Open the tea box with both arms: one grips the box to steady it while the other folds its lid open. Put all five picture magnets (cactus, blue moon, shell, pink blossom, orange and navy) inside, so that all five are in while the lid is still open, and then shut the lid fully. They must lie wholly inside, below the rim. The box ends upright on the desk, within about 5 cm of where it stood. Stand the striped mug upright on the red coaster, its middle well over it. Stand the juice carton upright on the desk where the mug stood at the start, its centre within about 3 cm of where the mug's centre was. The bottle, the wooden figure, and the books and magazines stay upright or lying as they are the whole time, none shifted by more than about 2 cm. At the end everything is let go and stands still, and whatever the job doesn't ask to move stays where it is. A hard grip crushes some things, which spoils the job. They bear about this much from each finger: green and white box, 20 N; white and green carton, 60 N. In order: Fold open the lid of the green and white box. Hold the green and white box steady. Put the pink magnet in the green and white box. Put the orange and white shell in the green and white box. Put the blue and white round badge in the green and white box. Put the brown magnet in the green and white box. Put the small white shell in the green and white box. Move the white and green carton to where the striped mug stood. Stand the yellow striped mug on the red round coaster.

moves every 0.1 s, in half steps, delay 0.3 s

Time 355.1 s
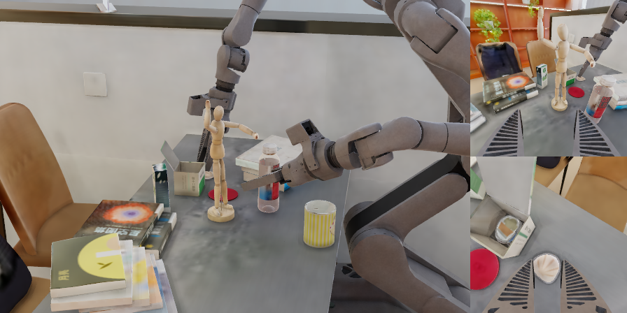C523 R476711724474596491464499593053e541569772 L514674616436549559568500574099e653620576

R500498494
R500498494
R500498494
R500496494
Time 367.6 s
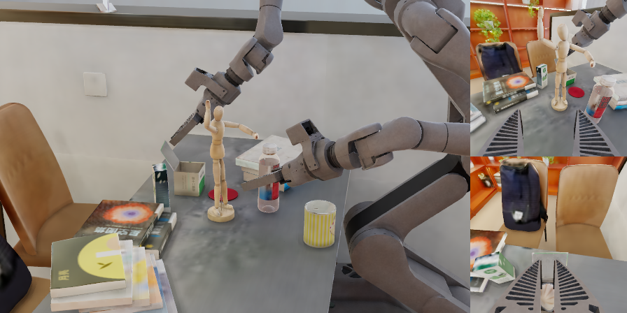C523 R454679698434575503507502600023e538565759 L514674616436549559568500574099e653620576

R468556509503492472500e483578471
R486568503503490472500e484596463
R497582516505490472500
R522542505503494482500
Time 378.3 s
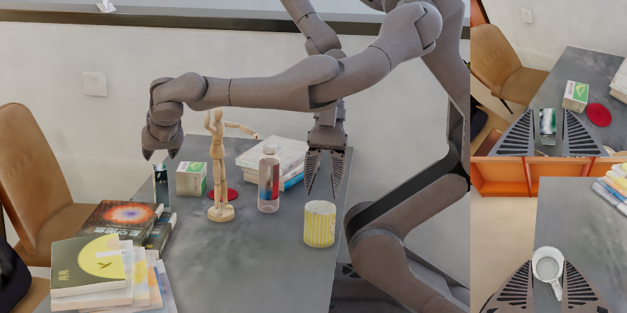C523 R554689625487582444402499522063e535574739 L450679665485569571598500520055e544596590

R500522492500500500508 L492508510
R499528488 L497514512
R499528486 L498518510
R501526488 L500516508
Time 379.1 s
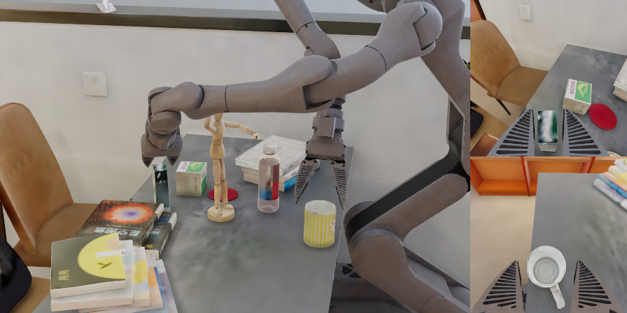C523 R553696623486582444402498522106e535579736 L449685669486568572598499519055e541598595

R500510494 L490498500
R502512496 L494502502
R502512496 L498506504500502502500
R502510496e500524506 L498506504
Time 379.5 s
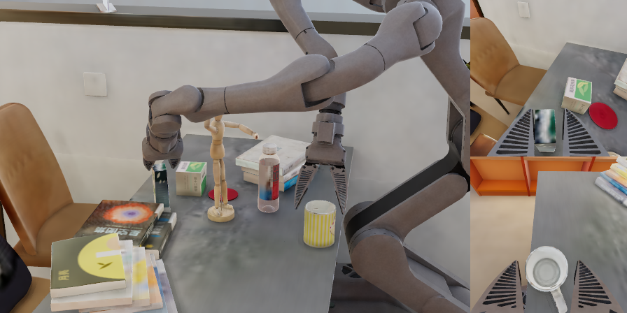C523 R553699622486582444403499522106e535584736 L450687669487569571598499519055e540597596

R502506498e500520508 L500506502
L504506500
L504506498
R498496498 L504506498
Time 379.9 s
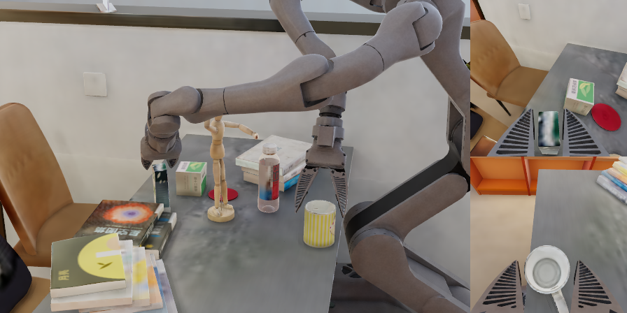C523 R553701621486582444402499522106e535586736 L448687670486568572598500519055e539597597

R498496498 L502504498
hold
hold
hold
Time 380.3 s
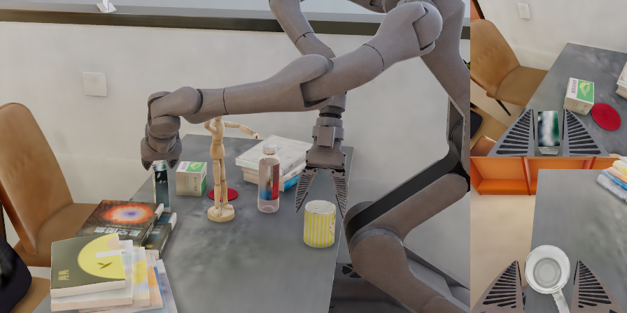C523 R553701621486582444402499522106e535587736 L449688670486568572598500519055e539598597

R502500500500500500475 L500500500500500500473
R502500500500500500475 L500500500500500500473
R502500500500498500488 L500500500500500500490
R500500500500500500494 L500500500500500500495
R500500500500500498494 L500500500500500500495
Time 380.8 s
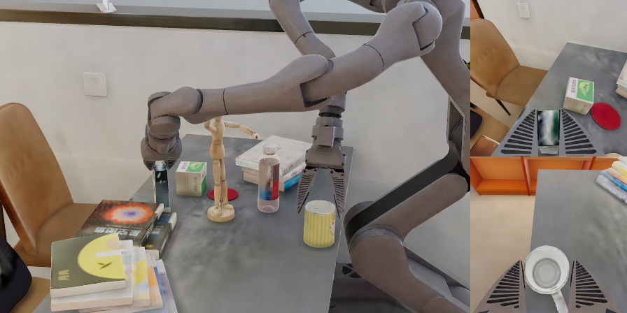C523 R553701621486582444403499522090e535587736 L449688670486569571598500518036e539598597

R500500500500500498494 L500500500500500500495
R500500500500500500504 L500500500500500500505
hold
hold
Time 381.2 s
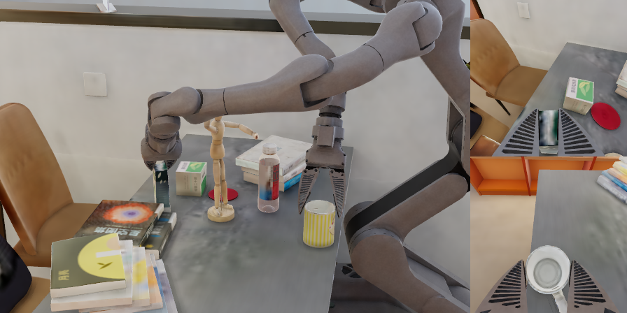C523 R553701621487582444402499522087e535587737 L449688670487569571598500518034e539598597

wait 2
R500480504500504498500 L500484500500494494500
R500458508500508496500 L500468500499486488500
R495444514500508496500 L496466500501478480500
R491448524504508496500 L494474496503472476500
R490452540508510496500 L492482494503470476500
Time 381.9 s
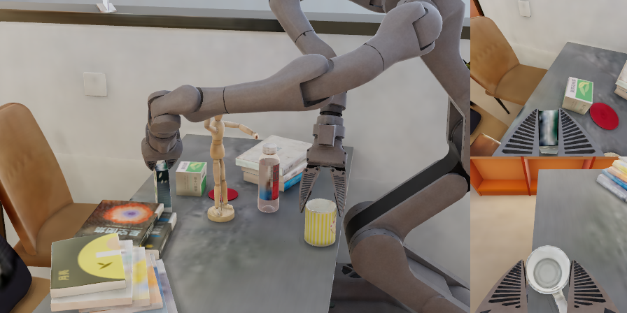C523 R554698621487582444403501523087e535586737 L449687670487570571598497521034e539597597

R490456552510510498500e500472540 L494484494503470476500
R489462563510508498500e500476544 L494488490505468476500
R491468566512508497500 L494488490505468478500
R487470567512508499500 L495492486505468480500
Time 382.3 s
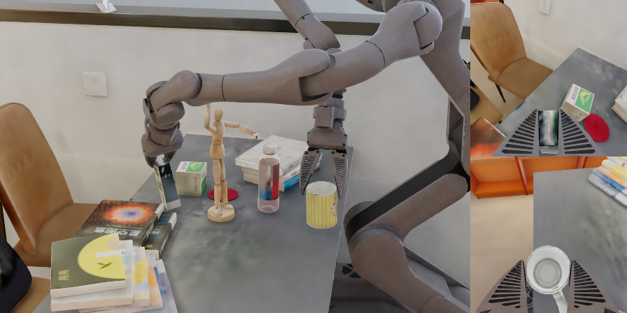C523 R554689627487585448405503530087e535579742 L449684668485571569590481539034e540594595

R487468565512508499500 L497496486505466480500
R485472567512508499500 L499498482507466480500
R481474565512508501500 L501500480509468480500
R479476567512510501500 L503500474513468481500
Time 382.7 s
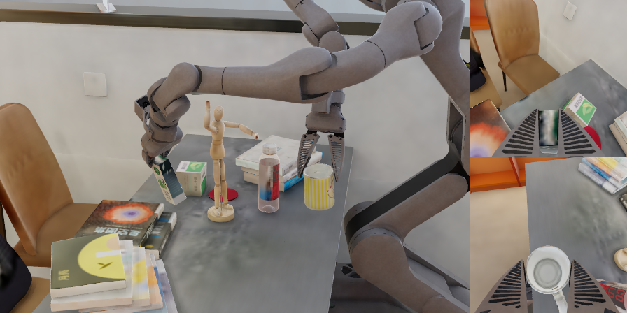C523 R553683641487589456406503535087e535573749 L446682666480571567575467557034e541593593

R479476567512510501500 L503500474515466483500
R479478567512512501500 L507504468515466487500
R477480565512512501500 L511506466518468489500
R471482565512514503500 L516508455520468491500
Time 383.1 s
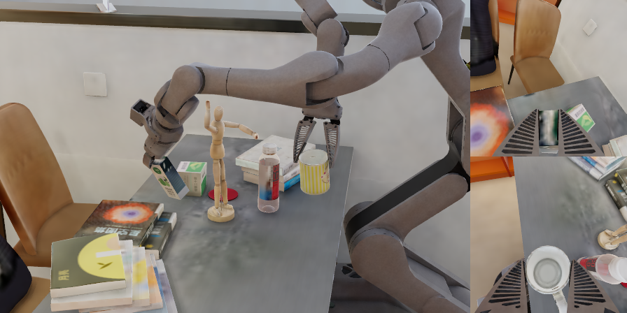C523 R551679654485593465409501541087e537565755 L445680662472569567555454570034e545595589

R465486568512514503500 L520508451520468493500
R463488566510516504500e523454527 L527508441518466499500
R461488564508518504500e525452525 L535506434516466501500
R460486548504518506500 L549514432504474502500
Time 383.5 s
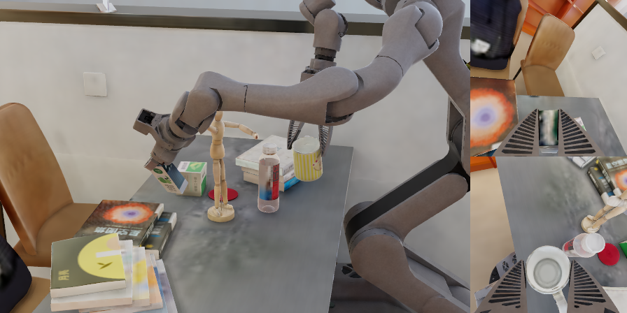C523 R547676667482595475413496549087e540559761 L445678655460561568535441573034e556602579

R464490538502516504500 L557514433494482502500
R466492536502514504500 L557506439492486504500e586472462
R477494523502510504500e516466503 L538508460494492502500e557490480
R475496519500512504500e516464499 L555526474488504499500
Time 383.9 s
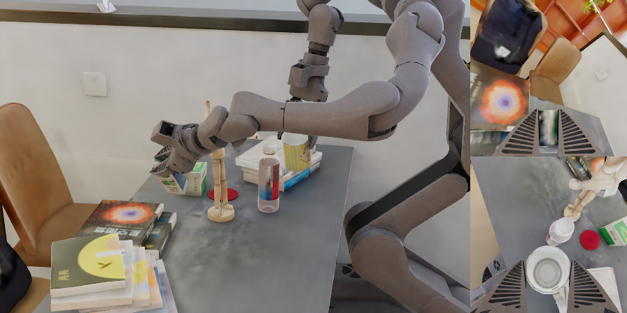C523 R541674678477596482419492558087e544552765 L450676643444554563521436574034e573604568

R465496520498514504500 L565510471482510503500
R463496524498514504500 L562498463478512507500
R461496522498516504500 L573510471480518503500e536444494
R457496522498518506500e512484509 L579512479482522499500e538478496
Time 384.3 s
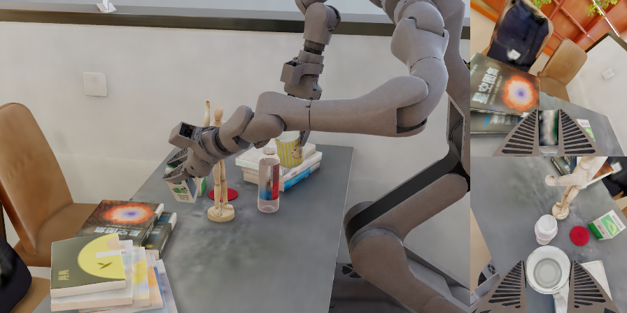C523 R535674683474595485425490565087e546548767 L459676634441556558521442579034e585599564

R461498518496516506500e512480503 L588538488486520491500
R462498512494514506500 L596550496491522486500
R464500508494514504500 L590532498494524490500e532524493
R462500508494514504500 L592530496494524490500e538542490
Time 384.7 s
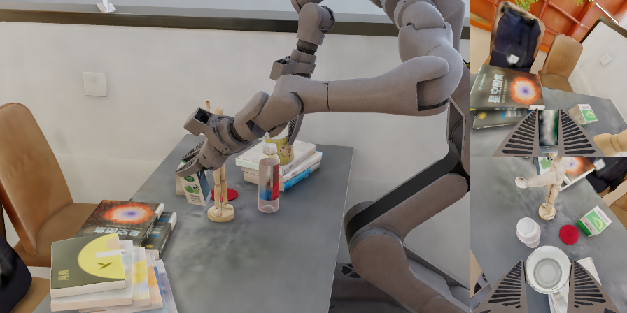C523 R529674688470594487433489573087e548547770 L469672629444561557534455582034e593589562

R474500505496508504500e504492500 L560518505498514492500
R474502505496508504500e504490498 L556508510500512496500
R468500503494510506500 L566500505498518498500e540542494
R462502504494514506500 L586514506500520494500e544544496
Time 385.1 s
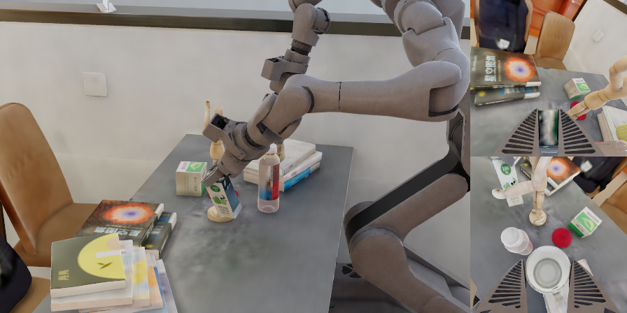C523 R523674689466593487440490579087e549547772 L485677627456567560544458579034e599592561

R474502503496510502500 L554504510502512496500
R476506503496510502500 L554504510502512498500
R472508503494512502500e500502502 L568502507500516500500
R468508503492514504500e498504502 L584508508500518500500
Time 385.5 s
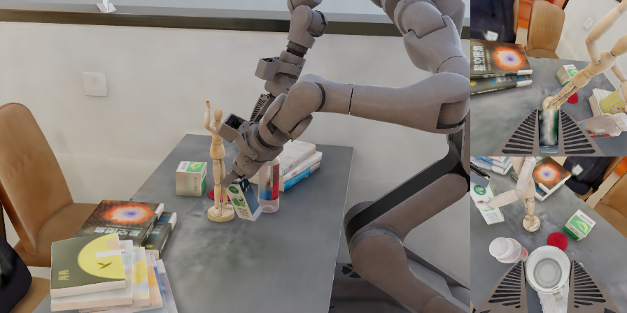C523 R517674690462592486446490583087e549547772 L497678627464568563552458574034e606598560

R478504501494508502500 L562510509500512498500
R478506499494508502500 L561508511500512500500
R470510499492510504500 L566500507498516504500
R464512498492512504500 L583504510500520504500
